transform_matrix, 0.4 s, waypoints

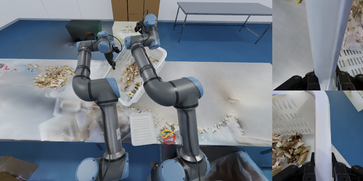R 910 -85 426, 64 6 -77, 62 -64 46, 25. L 811 200 218, -5 -14 -99, -78 -61 13, 24. Camera -67 -30 923, 65 1 -76, 2 -100 1
right matrix: 0.463 0.617 0.636 0.910 0.767 -0.639 0.063 -0.085 0.445 0.459 -0.769 0.426; gripper: 0.025
left matrix: 0.622 -0.781 -0.052 0.811 -0.779 -0.611 -0.140 0.200 0.077 0.127 -0.989 0.218; gripper: 0.024

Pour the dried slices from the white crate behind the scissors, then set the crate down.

right matrix: 0.419 0.621 0.662 0.920 0.796 -0.602 0.061 -0.106 0.436 0.502 -0.747 0.443; gripper: 0.000
left matrix: 0.651 -0.759 -0.018 0.814 -0.750 -0.639 -0.173 0.172 0.120 0.126 -0.985 0.222; gripper: 0.000
